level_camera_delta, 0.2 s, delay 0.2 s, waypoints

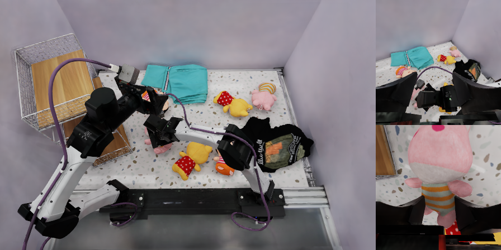R -133 911 401, -30 87 38, 91 13 40, 64. L -118 551 419, 54 14 83, 84 -19 -51, 89. Camera 980, -1 88 47, 100 1 0

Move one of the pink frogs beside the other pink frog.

R546430552502501504459 L500500500500500500500
